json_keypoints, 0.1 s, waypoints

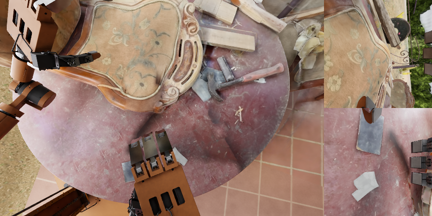R 338 -7 82, -17 -1 -99, -85 -50 15, 89, tips -132 -39 142, -194 -141 127, -170 -171 125, -144 -197 112. L 402 435 190, 55 4 -83, 53 75 39, 121, tips -131 37 143, -216 178 107, -191 208 105, -161 232 94. Camera 433 63 565, 11 18 -98, 87 -50 1
{"right": {"points": [358.2, -5.7, 200.2, 384.1, 20.7, 73.6, 291.3, -34.2, 90.2], "thumb": [-131.5, -38.9, 142.1], "index": [-193.9, -140.9, 126.7], "middle": [-170.0, -170.8, 124.7], "ring": [-144.3, -196.6, 111.9]}, "left": {"points": [335.3, 430.4, 289.8, 439.1, 488.4, 217.5, 364.0, 382.6, 162.3], "thumb": [-131.5, 37.5, 143.2], "index": [-216.3, 177.8, 106.7], "middle": [-191.0, 208.5, 105.3], "ring": [-160.9, 232.3, 94.0]}}

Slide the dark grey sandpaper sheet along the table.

{"right": {"points": [350.9, -3.4, 192.3, 372.9, 23.5, 67.0, 288.6, -29.1, 81.1], "thumb": [-132.1, -41.4, 140.4], "index": [-184.9, -134.6, 129.3], "middle": [-160.4, -163.5, 127.4], "ring": [-136.1, -189.9, 114.2]}, "left": {"points": [335.4, 430.3, 290.0, 439.2, 488.4, 217.8, 364.2, 382.6, 162.5], "index": [-215.8, 177.5, 107.2], "middle": [-190.7, 208.3, 105.6], "ring": [-160.4, 231.9, 94.4]}}
